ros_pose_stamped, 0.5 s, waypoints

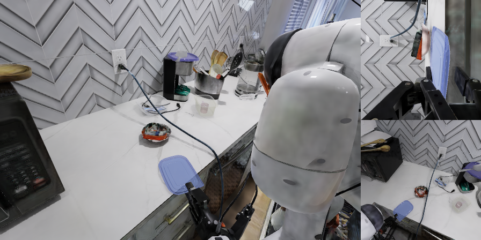R 324 192 6, 87 -49 0, 0 0 -100, 37. Camera 163 511 504, 47 -69 -55, -80 -60 7
pose: {position: {x: 0.3244, y: 0.1923, z: 0.0059}, orientation: {x: -0.357, y: 0.610, z: -0.612, w: 0.354}}
gripper: {position: 0.0370}

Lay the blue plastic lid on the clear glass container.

pose: {position: {x: 0.3269, y: 0.1917, z: 0.0073}, orientation: {x: -0.358, y: 0.610, z: -0.612, w: 0.355}}
gripper: {position: 0.0002}
